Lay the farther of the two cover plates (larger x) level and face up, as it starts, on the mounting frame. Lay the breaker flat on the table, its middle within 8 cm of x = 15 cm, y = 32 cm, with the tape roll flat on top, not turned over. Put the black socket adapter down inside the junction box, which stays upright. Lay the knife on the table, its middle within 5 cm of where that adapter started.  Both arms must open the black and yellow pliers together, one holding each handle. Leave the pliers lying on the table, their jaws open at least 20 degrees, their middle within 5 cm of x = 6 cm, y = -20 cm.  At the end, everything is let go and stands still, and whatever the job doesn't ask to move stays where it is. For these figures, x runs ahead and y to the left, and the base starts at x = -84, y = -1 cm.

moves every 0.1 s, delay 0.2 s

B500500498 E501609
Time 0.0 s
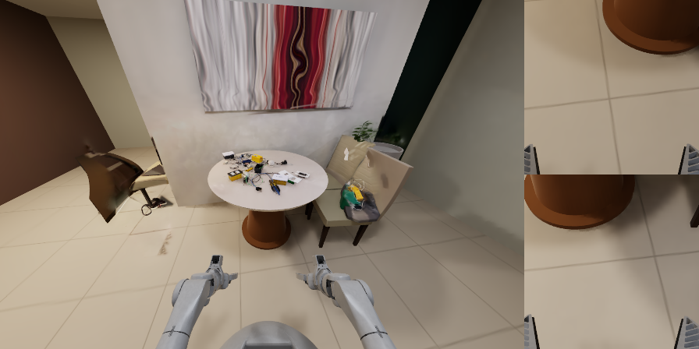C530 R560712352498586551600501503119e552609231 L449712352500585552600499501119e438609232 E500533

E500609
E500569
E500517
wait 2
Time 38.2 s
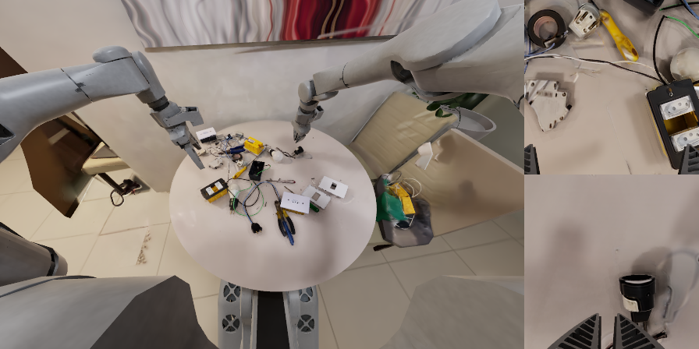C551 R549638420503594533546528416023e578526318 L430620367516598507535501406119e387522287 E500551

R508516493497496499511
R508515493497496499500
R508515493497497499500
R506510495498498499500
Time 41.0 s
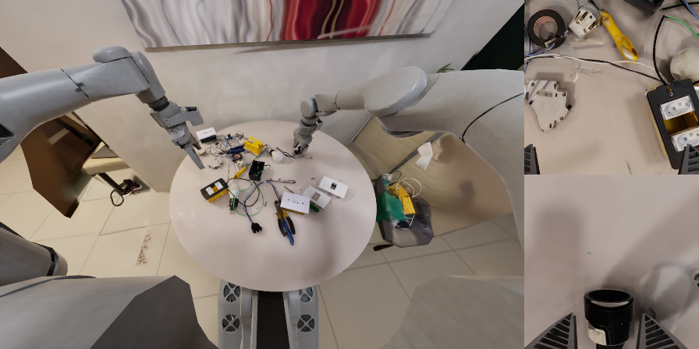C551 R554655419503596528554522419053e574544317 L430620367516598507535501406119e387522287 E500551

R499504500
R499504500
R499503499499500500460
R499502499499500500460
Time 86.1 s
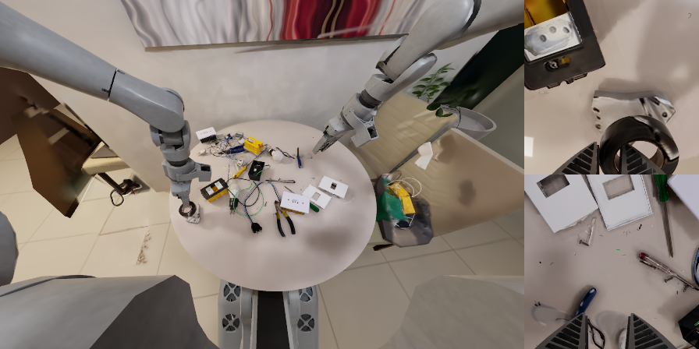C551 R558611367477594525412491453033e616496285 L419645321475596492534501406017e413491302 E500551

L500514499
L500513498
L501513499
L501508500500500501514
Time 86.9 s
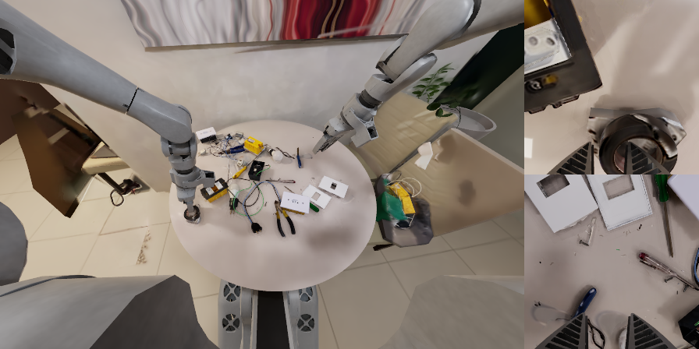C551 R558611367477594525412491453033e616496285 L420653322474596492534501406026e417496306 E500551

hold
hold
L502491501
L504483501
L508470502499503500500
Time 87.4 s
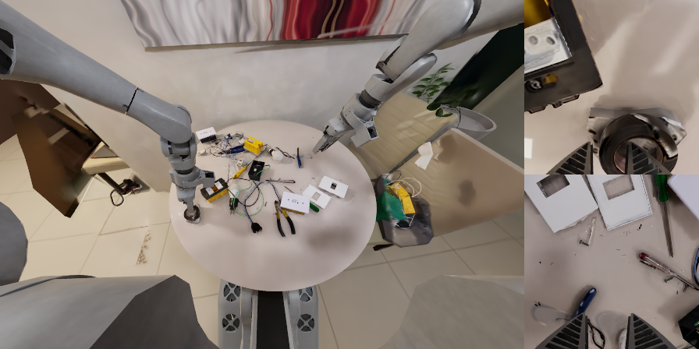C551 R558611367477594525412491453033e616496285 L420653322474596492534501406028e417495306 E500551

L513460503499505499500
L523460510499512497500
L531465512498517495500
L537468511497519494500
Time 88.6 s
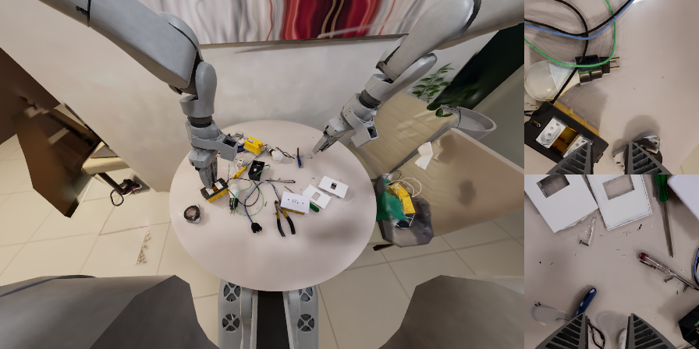C551 R558611367477594525412491453033e616496285 L452616329487599491477488403028e427470293 E500551

L507494503500504498500
hold
hold
hold
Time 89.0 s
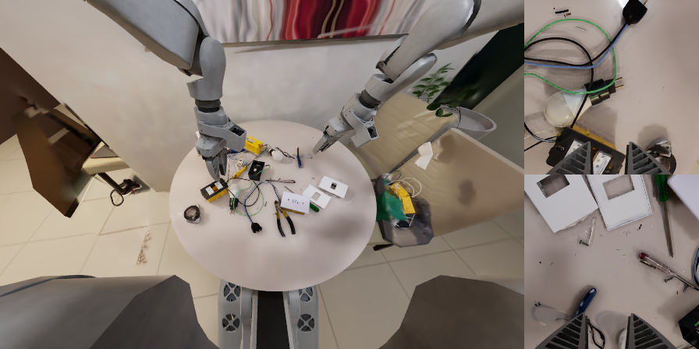C551 R558611367477594525412491453033e616496285 L460610331491599491464488408028e429468291 E500551

hold
B496497500
B492495500
B487493500
B484490500
B482489500
B481488500
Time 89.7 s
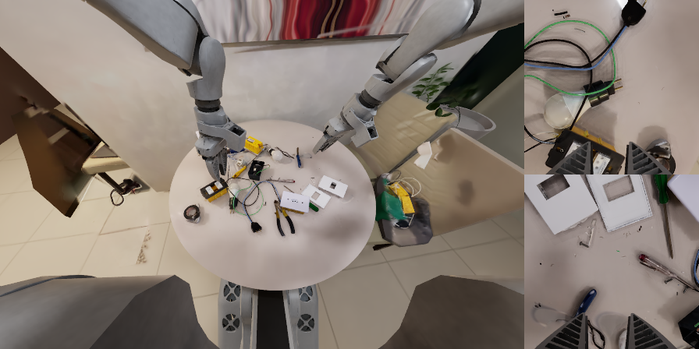C551 R558611367477594525412491453033e616496285 L460610332491599491464488408028e428468291 E500551

B480488500
B480488500
B480488500
B480488500
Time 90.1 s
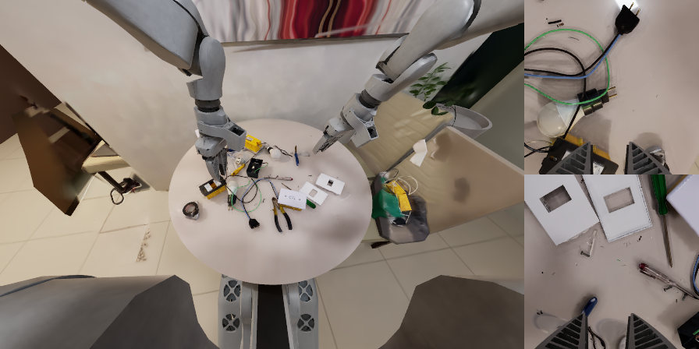C551 R563607363477594525412491453033e621492282 L464607328491599491464488408028e433464287 E500551

B481488500
B481488500
B481488500
B481488500
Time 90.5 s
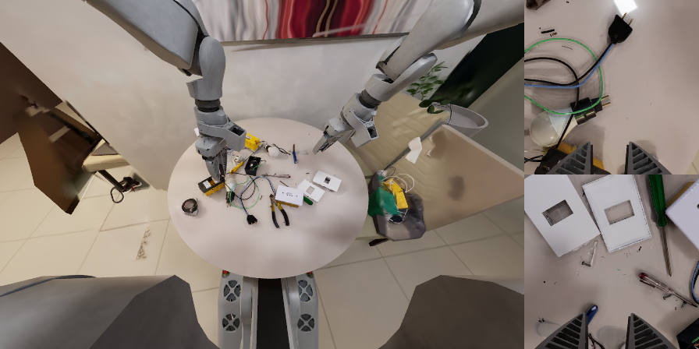C552 R564605366477594525412491453033e622491285 L466605331491599491463488408028e434463290 E500551

B481488500
B481488500
B480488500
B480488500
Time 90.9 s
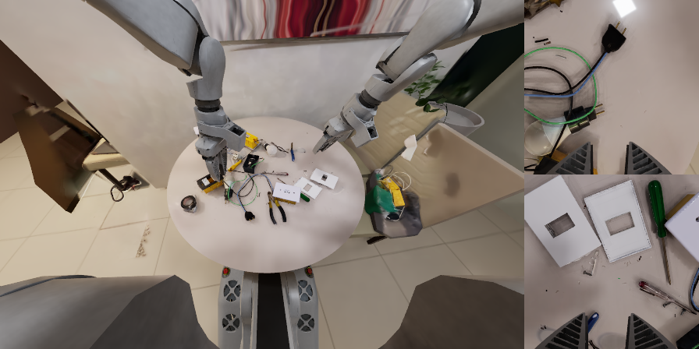C551 R561607367477594525412491453033e618493285 L462607332491599491463488408028e431464291 E500551

B480488500
B480488500
B481488500
B481488500
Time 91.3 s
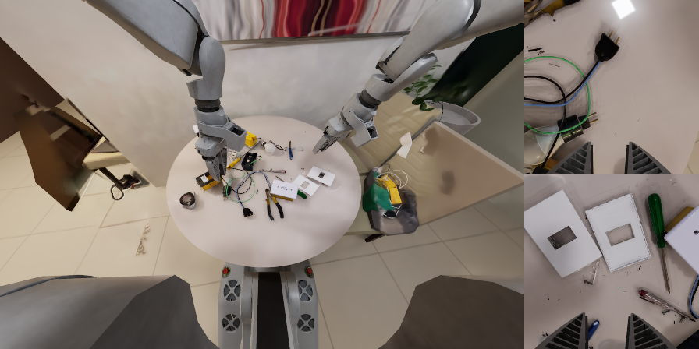C551 R559604372477594525412491453033e617490290 L461604337491599491463488408028e429462296 E500551

B481488500
B481488500
B481488500
B480488500
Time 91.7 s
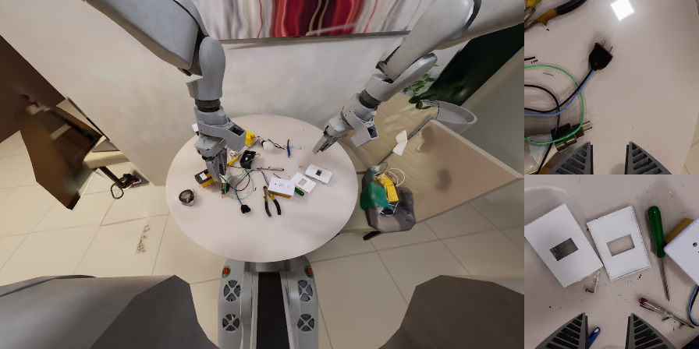C551 R560604365477594526412491453033e618489283 L461603330491599491463488408028e430461290 E500551

B480488500
B480488500
B480488500
B485490500
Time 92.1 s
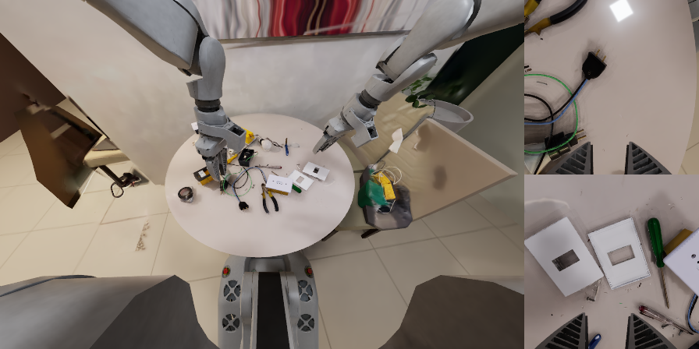C551 R558606365476594525413491451033e618492285 L460606328491599491465488407028e430463287 E500551

B489493500
B493495500
hold
hold
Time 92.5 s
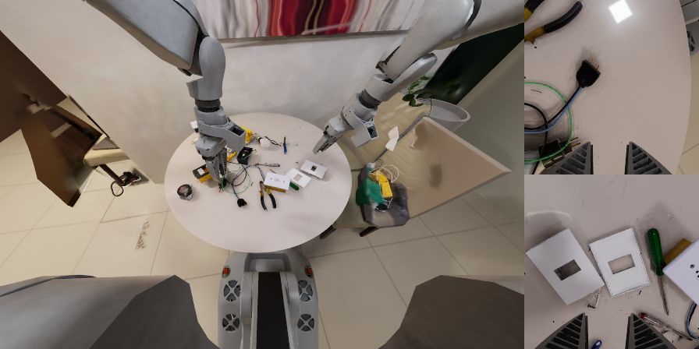C551 R556607372477594525413491452033e614492291 L457606335491599491464488407028e426464294 E500551

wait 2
L502501502e502500501
L509503507500504498500e504503505
L519507512500508496500e506508511
L528512517499512495500e509513517
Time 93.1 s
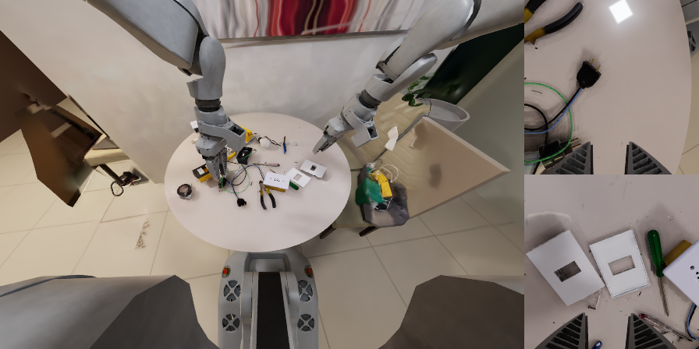C551 R555607372477594525413491452033e614492291 L457606336491599491465488407028e426464295 E500551

L535516519498515493500e513518522
L539519519498518492500e515522524
L541521517497521492500e516526526
L541524512496523492500e517530527
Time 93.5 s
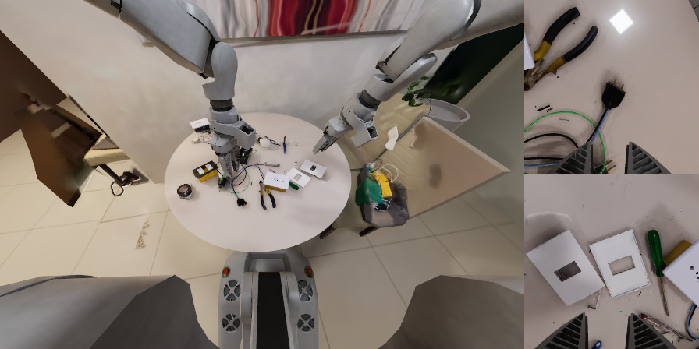C551 R555607372477594525413491452033e614492291 L469611345498600492447492416028e430470302 E500551

L539528506496524492500e518533527
L535529500495525493500e518535525
L531529495494525494500e519537523
L525530491494524495500e518538520
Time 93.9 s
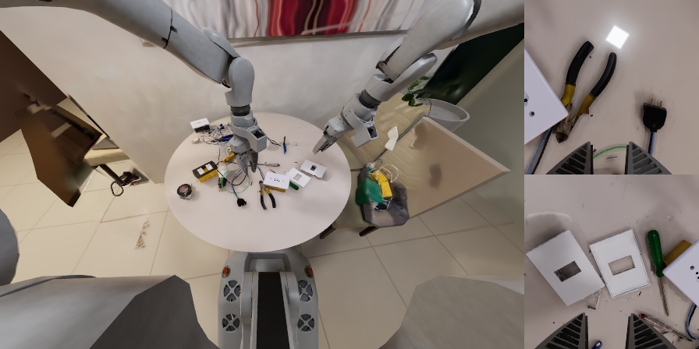C551 R555607372477594525413491452034e614492291 L484619351505599488422497438028e437481311 E500551

L520529487494522495500e517536517
L515527485494520496500e515534514
L510524485495518497500e513530511
L506521486496515498500e511525508
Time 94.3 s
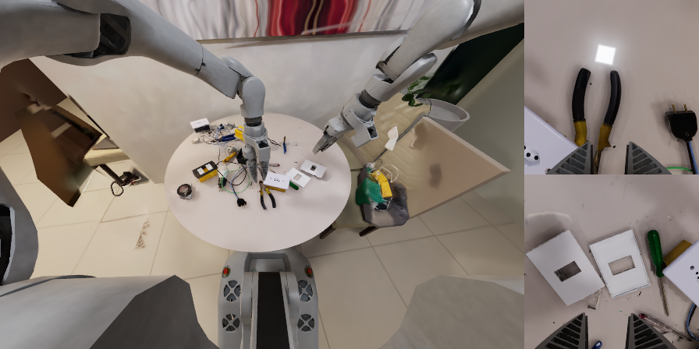C551 R555607372477594525413491452034e614492291 L493630349507597479406499467028e443494319 E500551

L504515488497511499500e509519505
L503509492498506499500e506512503
L502504495e503506501
L503501498
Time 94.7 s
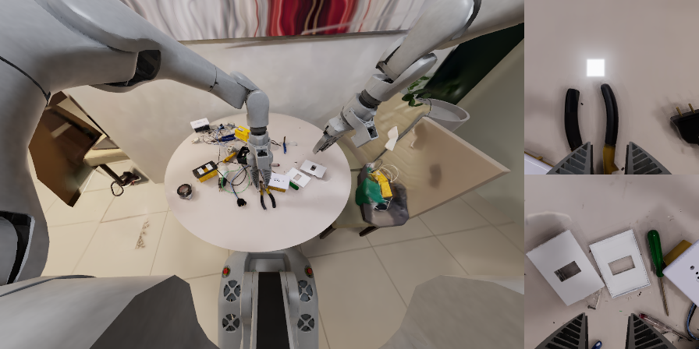C551 R555607372477594525413491452034e614492291 L495636345505596474401500484028e447503322 E500551

L503501499
L502501499
L502501499
L502501499
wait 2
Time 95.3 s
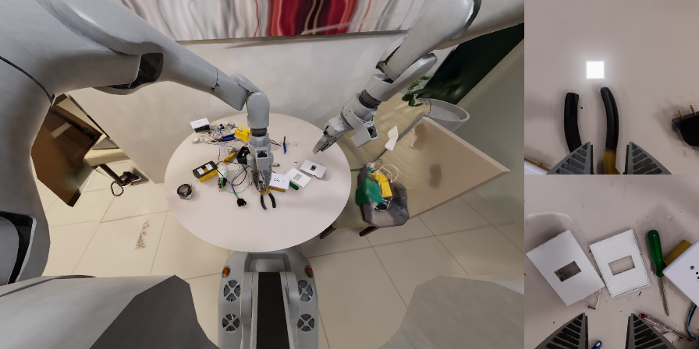C551 R555607372477594525413491452034e614492291 L495637344504596473401501486028e447504322 E500551

hold
L499517499e503513503
L497548497e507534506
L496556494499501500500e508540506
L498533493e505525503
L500510496
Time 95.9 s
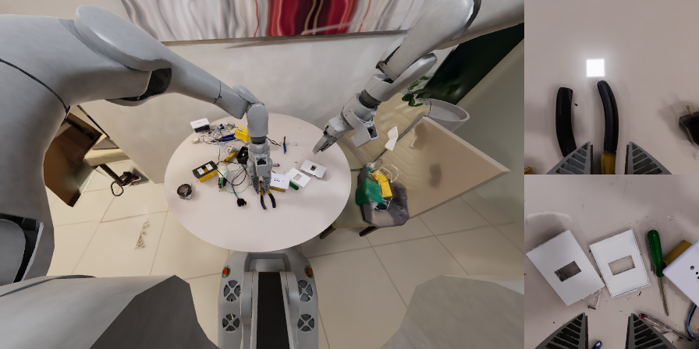C551 R555607372477594525413491452034e614492291 L495645344505596474401501486028e448509323 E500551

hold
hold
hold
L501500500
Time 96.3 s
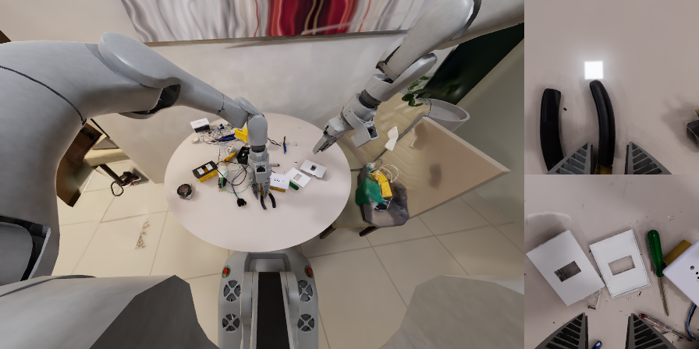C551 R555607372477594525413491452034e614492291 L494654342504596472401501487028e449515324 E500551

L502501499
L502502499
L502503499
L501503500
L500503501
L500503501
L500502501
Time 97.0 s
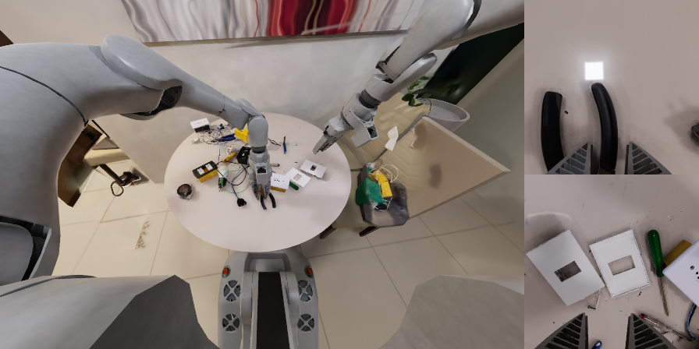C551 R555607372477594525413491452034e614492291 L495655342504596472401501487028e450516324 E500551

L500502501
L500503501
L500503501
L500500500
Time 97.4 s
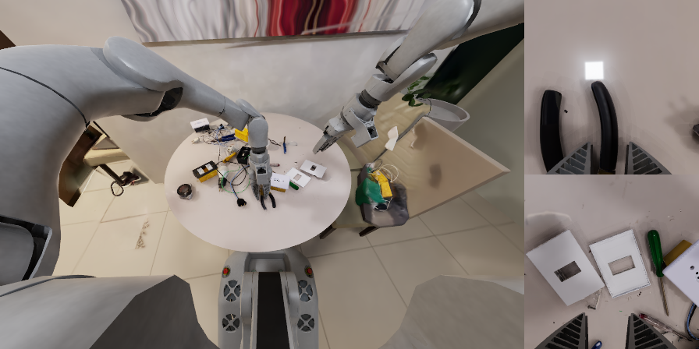C551 R555607372477594525413491452034e614492291 L495655342504596472401501487028e450516324 E500551

hold
L500499500
hold
hold
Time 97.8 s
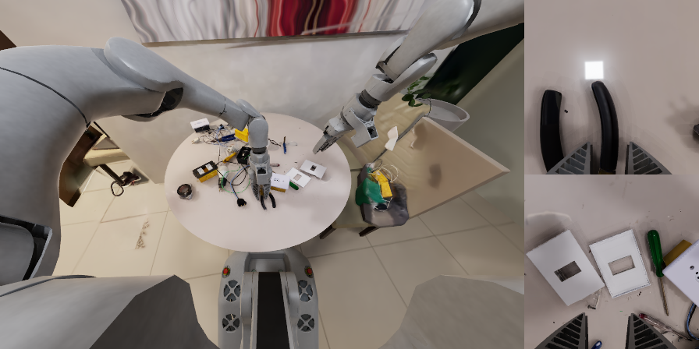C551 R555607372477594525413491452034e614492291 L495655342504596472401501487028e450517324 E500551

L500498502
L500498502500500500472
L500499501500500500472
L499499500500500500484
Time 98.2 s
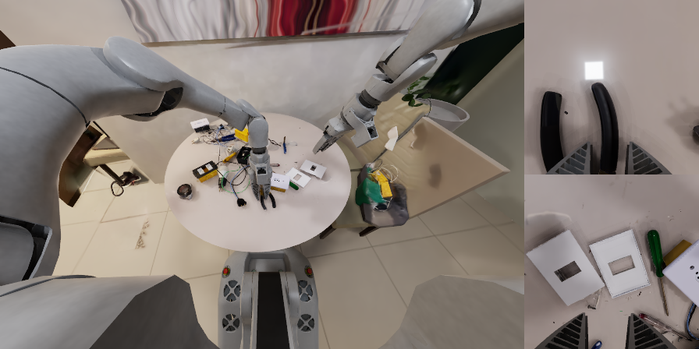C551 R555607372477594525413491452034e614492291 L495655342504596472401501487022e450516324 E500551

L500499499500500500484
L500500500500500500484
L494494492500496500490
L487487483500492500490
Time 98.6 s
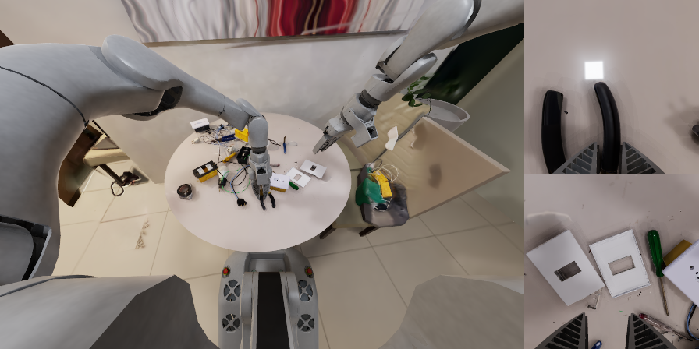C551 R555607372477594525413491452034e614492291 L495655342504596472401501487017e449515324 E500551

L496479480500488500490
L507475481500486499490
L513476480501484499490
L512479479501483500490
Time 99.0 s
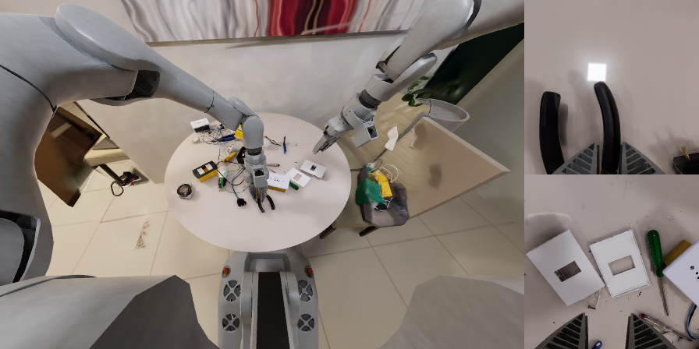C551 R555607372477594525413491452034e614492291 L492651336506596472403500478017e443509323 E500551

L512480478501483500490
L512481478501483500490
L512481478500483501490
L512481478500483501490
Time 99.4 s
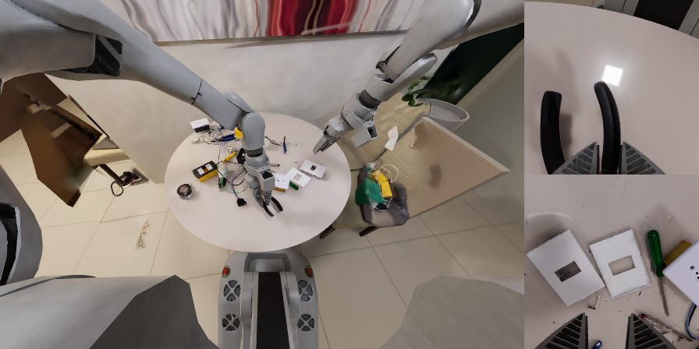C551 R555607372477594525413491452034e614492291 L499642325515596475412501453017e436496319 E500551

L507488488501491500490
L501496497
hold
hold
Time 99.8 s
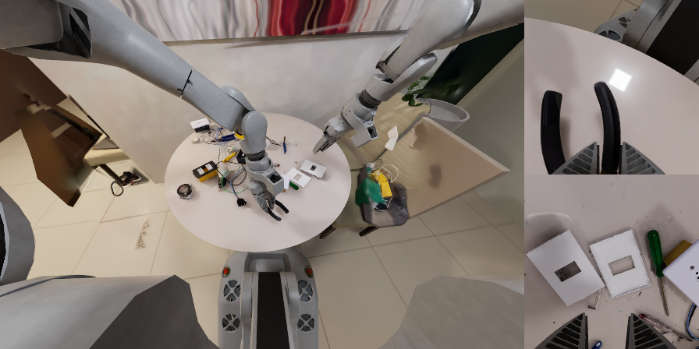C551 R555607372477594525413491452034e614492291 L502636318518596478421500438017e434490316 E500551

hold
L509502504501497499490e501502501
L529506512501489496490e507510506
L552513519501479493490e513521511
L562521526501471493490e519532514
L558528524500468496490e523540515
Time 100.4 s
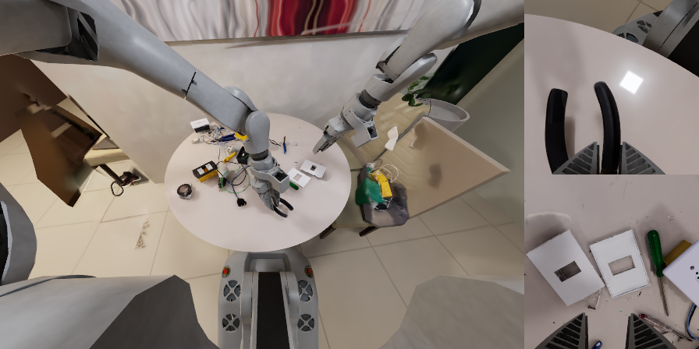C551 R555607372477594525413491452034e614492291 L508636321522595480426503433017e435491317 E500551

L545533516498468500490e524544514
L529535502496470504490e524544511
L514534490494475507490e521541507
L504528482494483507490e516533504
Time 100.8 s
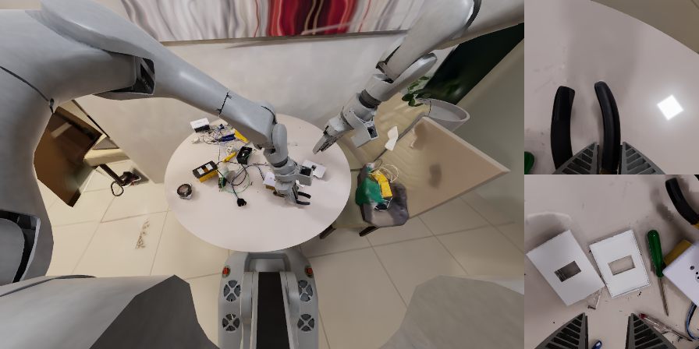C551 R555607372477594525413491452034e614492291 L533646332535594496467508406017e443506322 E500551

L500519483496491505490e510522502
L500509490498497502490e504510501
L500503496
hold
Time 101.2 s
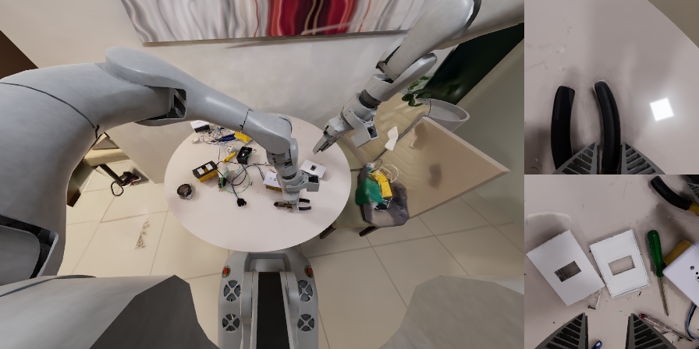C551 R555607372477594525413491452034e614492291 L535654328528596498488501401017e449517324 E500551

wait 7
R500501500e500501500
R499504502501498500500e501503500
R498507504502496501500e503507500
R495510505503494502500e505510500
R493513505504493502500e506513500
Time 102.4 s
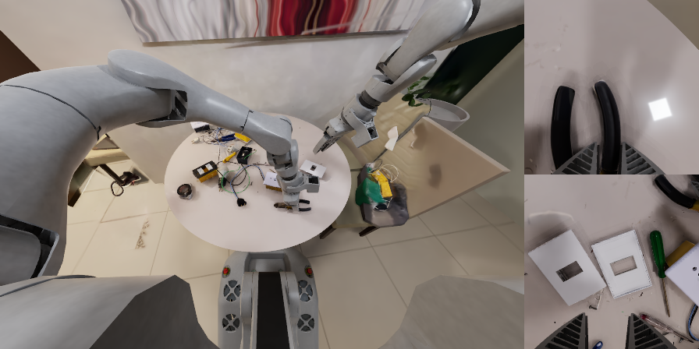C551 R556607373477594526414492450034e615493291 L535655328528596497488501401017e449518324 E500551

R491516504504491503500e507516500
R489517503504489503500e507518499
R488518501504487504500e508520498
R486520497505486504500e509522496
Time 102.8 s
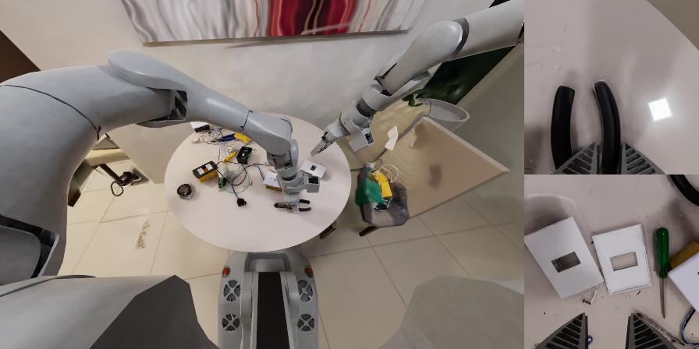C551 R554612375472592528419493442034e616497291 L535655328528596497488501401017e449518324 E500551

R484521493505485504500e509523495
R482521488504483504500e509524494
R483521483504482504500e509524493
R484522478503482504500e509524491
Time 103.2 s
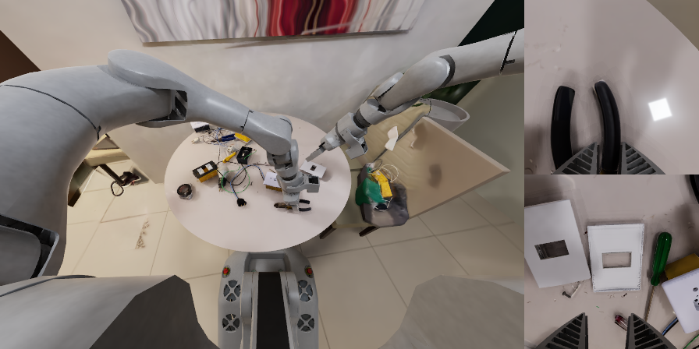C551 R549620374462588527435495424034e620506289 L535655328528596497488501401017e449518324 E500551

R484521473502481503500e508523491
R486521469502481502500e507522490
R489521466502481502500e507521489
R491520464501482502500e506519488
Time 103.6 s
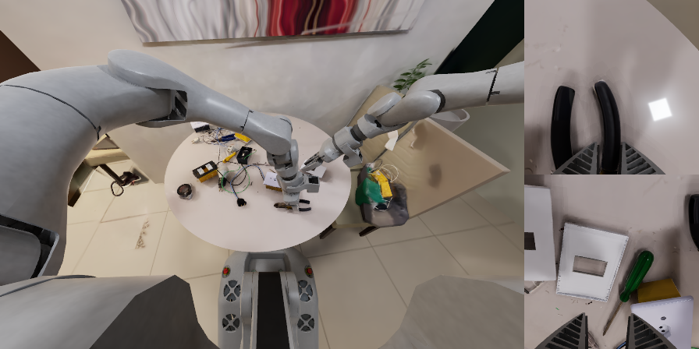C551 R544628365453586520458498409034e623515286 L535655328528596497488501401017e449518324 E500551

R494519464501483501500e505518489
R497518466501484500500e505516489
R499516468500485500500e504514490
R500514471499487500500e503512492
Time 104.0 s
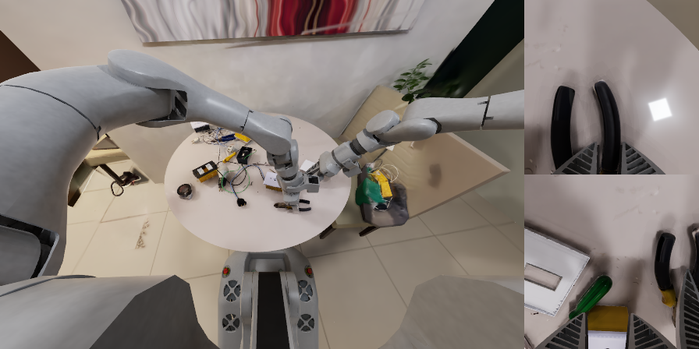C551 R542635354449585510480500402034e626521282 L535655328528596497488501401017e449518324 E500551

R501511475500490499500e502509493
R501508481500493499500e502506494
R500505488499495500500e501504497
R500503494e500503499
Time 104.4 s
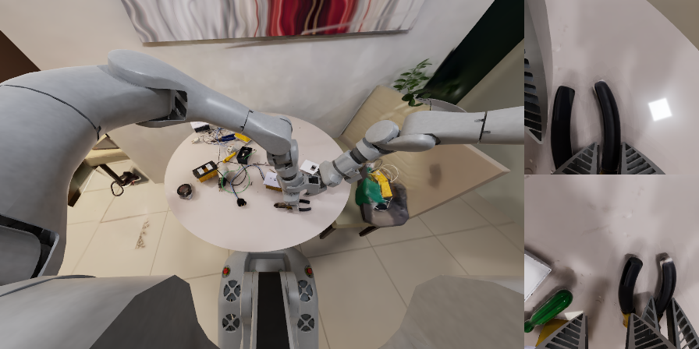C551 R543641342449586501499501400034e627526278 L535655328528596497488501401017e449518324 E500551

hold
hold
hold
hold
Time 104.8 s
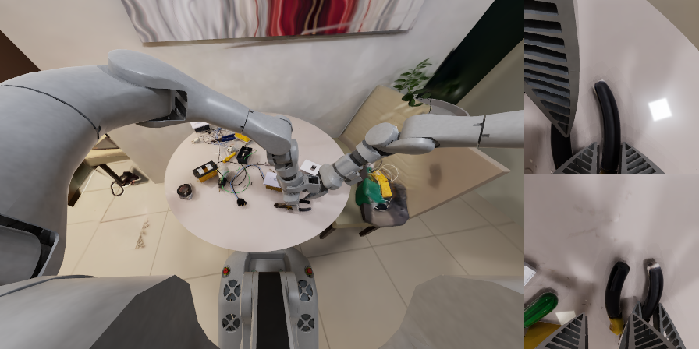C551 R543642339449586498502500400034e627527277 L535655328528596497488501401017e449518324 E500551

R500506499501501500500 L500500500500500500507
R500512498501503500500
R501515496500504500500
R502517494499503500500
R502516494499503500500e499498503
R501512495e499495504
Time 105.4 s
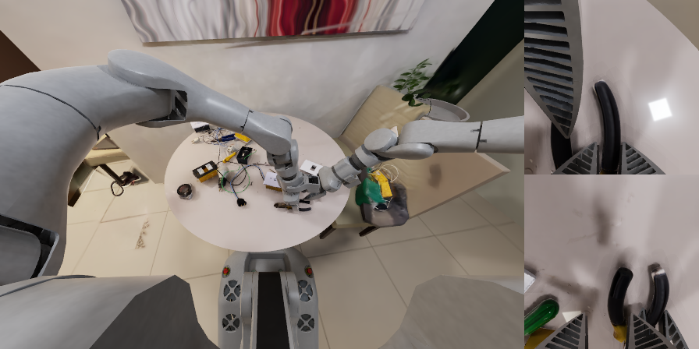C551 R543646340449586502499502400034e627528277 L535655328528596497488501401017e449518324 E500551

R497507501
R495507501
R495510498
R494508499
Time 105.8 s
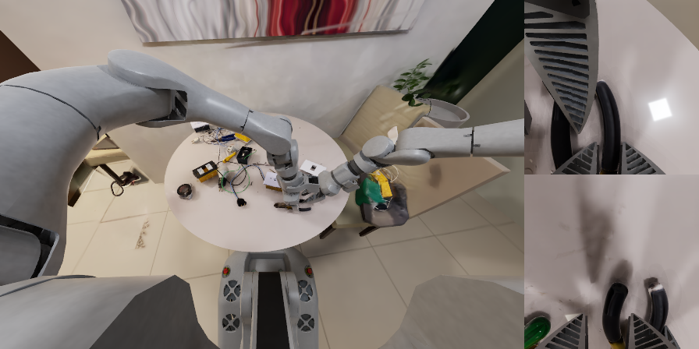C551 R543650339449586502497501400034e627528278 L535655328528596497488501401017e449518324 E500551

R495507499
R496505499e497495508
R497503500e498495507
R499500501500500500495
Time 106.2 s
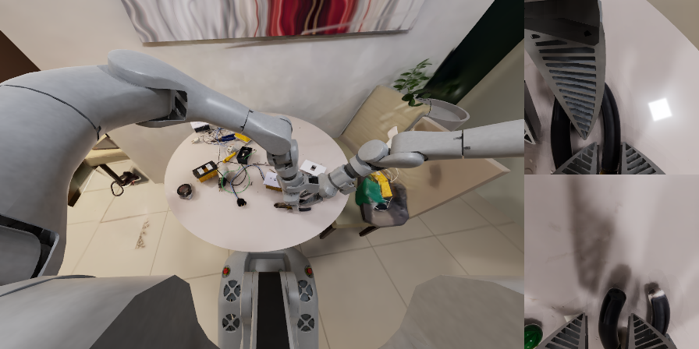C551 R542654338449586502497501400034e626529280 L535655328528596497488501401017e449518324 E500551

R499500501500501500495
R499500501500501500495
R499500500500501500495
R500500500500500500495
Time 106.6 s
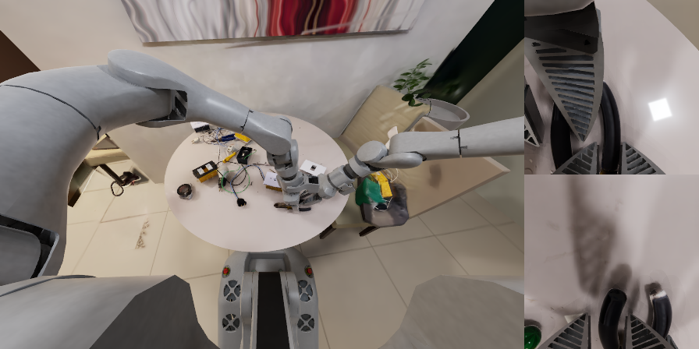C551 R541654338449586502497501400029e625528282 L535655328528596497488501401017e449518324 E500551

R501500500500500500495
R501500500500500500495
R500500500500500500495
R500500500500500500495
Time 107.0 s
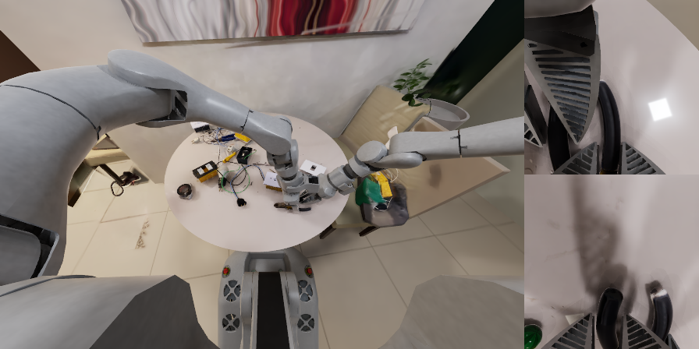C551 R541654338449586503497501400021e625528282 L535655328528596497488501401017e449518324 E500551

R500500500500500500495
R500500500500500500495
R499500502500498500507 L500500498500502500500
R499500504500496500500 L499500497500504500500
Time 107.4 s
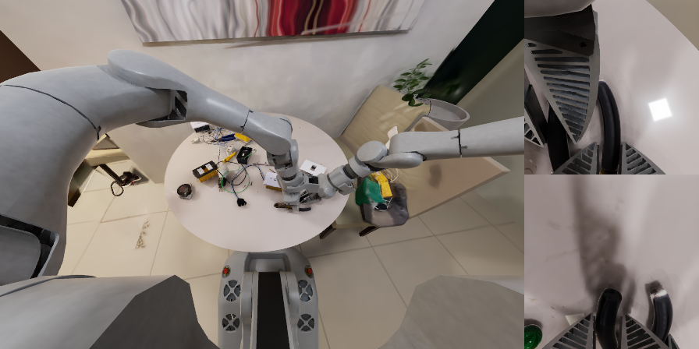C551 R541654338449586503497501400020e625528282 L535655328528596497488501401017e449517324 E500551

R498500505500494500500 L499500496500506500500
R498500505500494500500 L499500497500506500500
R498500504500496500500 L499500498500504501500
R497500503500496500500 L498500498500504501500
